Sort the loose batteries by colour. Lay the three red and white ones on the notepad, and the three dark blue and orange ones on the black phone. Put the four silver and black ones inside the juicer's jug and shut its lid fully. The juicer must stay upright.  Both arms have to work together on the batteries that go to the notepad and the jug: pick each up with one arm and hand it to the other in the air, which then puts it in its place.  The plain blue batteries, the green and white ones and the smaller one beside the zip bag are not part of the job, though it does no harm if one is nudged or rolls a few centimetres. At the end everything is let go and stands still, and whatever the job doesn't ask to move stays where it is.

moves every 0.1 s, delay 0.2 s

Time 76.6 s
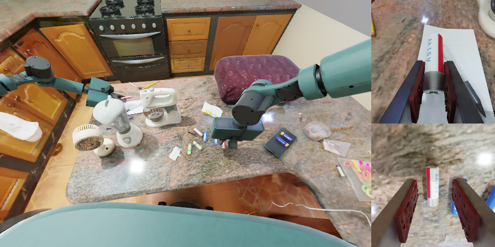C557 R540621308499600501400499505027e575493276 L422619367579557521526500403014e339557288 E505557

R500509500 L500511499e501516498
R500508500 L500507499499500500514
R500507500 L500504499499500500513
R500504500500500500490 L500501500500500500505
R500502500500500500490
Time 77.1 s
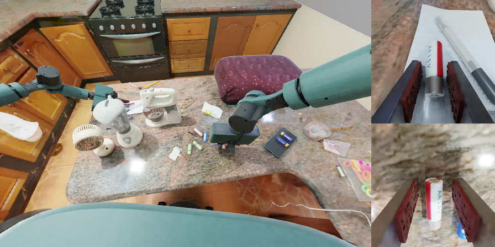C557 R541629307499600500400499505027e572497279 L423627367579557521526500403023e340563288 E505557

R500500500500500500485 L499491500e498504496
R500499500500500500488 L498483499e496501495
R500490500500500500494 L496468499
R499482500500500500494 L494453499
R495472499501489500494 L495443498
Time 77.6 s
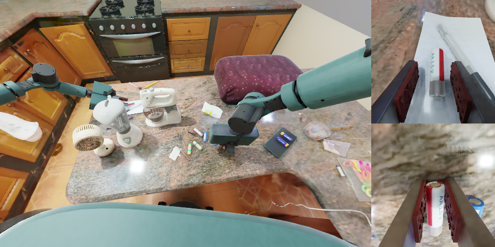C557 R541630307499600500400499505013e572498279 L422624368579557522527499404026e340564287 E505557

R492464497501479500490 L497440497501502500500
R486466495500473500490 L511445490501504500500
R482472494500468500490 L525451482500505500500
R478477492500466500490 L535459476500506500500
R475481491500466500490 L540465474501505500500
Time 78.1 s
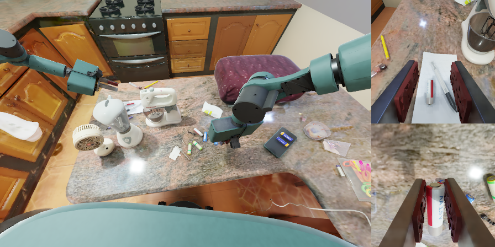C557 R536614305500600500404500470013e578491275 L424594364580557518523498403026e337552285 E505557

R473484491500467500490 L542467473501505500500e505476504
R472487490500467500490 L542468473501506500500e508474506
R472487489500466500490 L542473469501505500506
R472487489500466500490 L543477466501505500506
R473488490500468500490 L541486462501506500500
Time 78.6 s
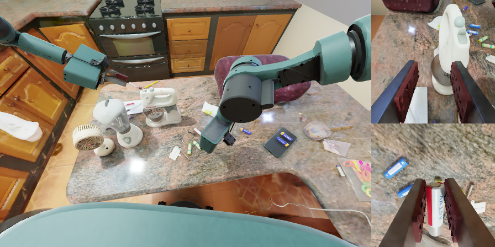C557 R522604300500600501442500418013e578492276 L446576349581557510513498401028e340542287 E505557

R473488490500470500490 L541494457500506500500
R478490492500480500490 L538503455500505500500
R481492494500490500490e483497490 L535511454501505500500e509484504
R490495497500496500490e486493488 L531518454501505500500e510484505
R498499499 L528521454501505500500
